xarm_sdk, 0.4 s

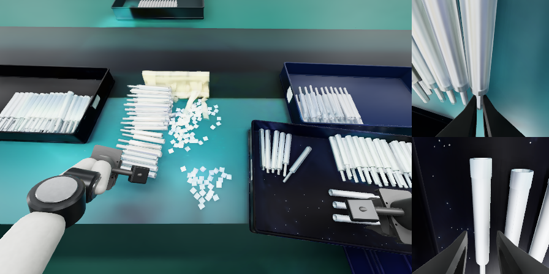R 415 -238 33, -1 -1 -100, 99 -12 -1, 30. L 571 439 16, 40 25 -88, -91 22 -34, 6. Camera 379 168 488, 52 -2 -85, -2 -100 1
right.set_servo_cartesian([414.6, -237.7, 33.2, -179.7, 0.5, 83.0])
right.set_gripper_position(281)
left.set_servo_cartesian([570.8, 439.1, 15.9, -158.7, 18.6, -96.7])
left.set_gripper_position(56)

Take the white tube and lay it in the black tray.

right.set_servo_cartesian([423.1, -194.1, 115.8, -178.4, -16.5, 84.5])
right.set_gripper_position(292)
left.set_servo_cartesian([542.9, 422.7, 65.9, -160.5, 7.5, -97.8])
left.set_gripper_position(0)
